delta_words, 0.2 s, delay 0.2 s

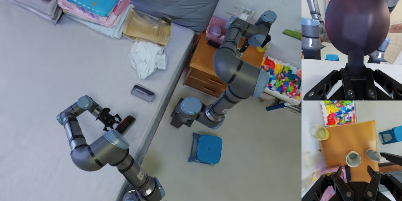R 643 1180 706, 0 100 0, -52 0 -85, 87. L -197 1253 135, 76 19 -62, -58 -22 -79, 50. Camera 1341, 0 97 26, 100 0 0

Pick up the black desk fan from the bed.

R open 1 L right 40 down 10 away 19 tipaway 6 cw 4 tipright 13 close 41
